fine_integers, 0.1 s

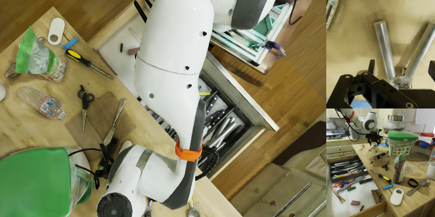R 764 103 51, 21 18 -96, -60 80 2, 83. Camera 495 23 771, -3 -2 -100, -53 85 0
76438,10276,5129,-9133,27317,1485,8265

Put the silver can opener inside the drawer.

77010,10762,5935,-8966,27778,1440,8237
